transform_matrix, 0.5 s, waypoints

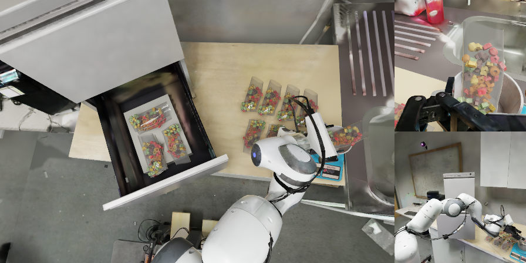R 615 -609 151, 24 -88 -41, -97 -25 -2, 88. Camera 438 -208 952, 24 12 -96, 3 -99 -11
matrix: 0.088 -0.968 0.235 0.615 -0.397 -0.250 -0.883 -0.609 0.914 -0.016 -0.406 0.151; gripper: 0.088

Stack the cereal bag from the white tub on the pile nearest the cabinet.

matrix: 0.086 -0.959 0.272 0.634 -0.343 -0.284 -0.895 -0.670 0.935 -0.016 -0.354 0.127; gripper: 0.087
